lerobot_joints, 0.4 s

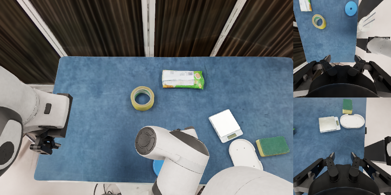R joints 17 -1 13 -159 -40 137 96, 311 -157 84, 4 -49 -87, -98 -21 7, 57. L joints -1 -40 0 -153 0 112 44, 331 243 316, 0 0 -100, -100 1 0, 85. Camera 224 -13 849, 36 3 -93, 3 -100 -2
{"right_j1.pos": 16.6, "right_j2.pos": -1.2, "right_j3.pos": 12.9, "right_j4.pos": -158.5, "right_j5.pos": -40.1, "right_j6.pos": 136.9, "right_j7.pos": 96.0, "right_grip.pos": 67, "left_j1.pos": -0.8, "left_j2.pos": -40.3, "left_j3.pos": -0.3, "left_j4.pos": -153.0, "left_j5.pos": -0.3, "left_j6.pos": 112.3, "left_j7.pos": 44.5, "left_grip.pos": 100}

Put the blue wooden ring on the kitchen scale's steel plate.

{"right_j1.pos": 24.1, "right_j2.pos": 11.7, "right_j3.pos": 18.6, "right_j4.pos": -145.8, "right_j5.pos": -37.1, "right_j6.pos": 121.2, "right_j7.pos": 111.8, "right_grip.pos": 67, "left_j1.pos": -0.8, "left_j2.pos": -40.3, "left_j3.pos": -0.3, "left_j4.pos": -153.0, "left_j5.pos": -0.3, "left_j6.pos": 112.3, "left_j7.pos": 44.5, "left_grip.pos": 100}
